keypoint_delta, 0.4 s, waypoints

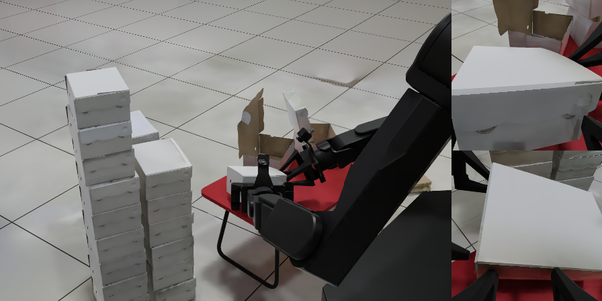R 141 785 1252, -91 39 -17, -19 0 98, 44. L 75 783 1188, -2 34 94, 100 1 2, 100. Camera 871, -1 49 87, 100 1 0

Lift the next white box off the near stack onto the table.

R497500493501496492498498501 L508507501503501498503504501
